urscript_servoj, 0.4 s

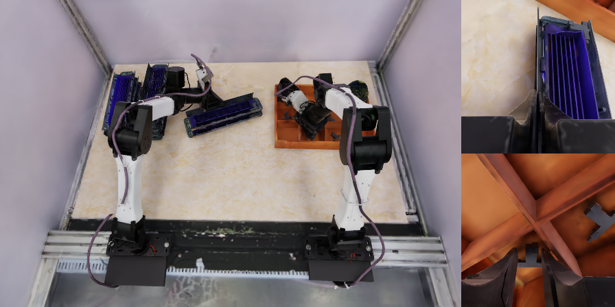R joints 4 117 83 -43 -14 -48, 407 -259 23, 18 27 -95, 80 -60 -2, 26. L joints -11 136 92 12 58 12, 521 63 63, 28 -92 -27, -90 -35 26, 4. Camera -184 -40 956, 48 6 -88, 3 -100 -6
servoj([0.0757, 2.0434, 1.4567, -0.7584, -0.2484, -0.8377]) # right
rq_move(180) # right
servoj([-0.1865, 2.3676, 1.6141, 0.2097, 1.0108, 0.2122]) # left
rq_move(245) # left

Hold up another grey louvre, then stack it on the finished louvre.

servoj([0.0757, 2.0434, 1.4567, -0.7579, -0.2484, -0.8309]) # right
rq_move(179) # right
servoj([-0.1810, 2.3680, 1.5890, 0.2408, 1.0294, 0.2086]) # left
rq_move(255) # left
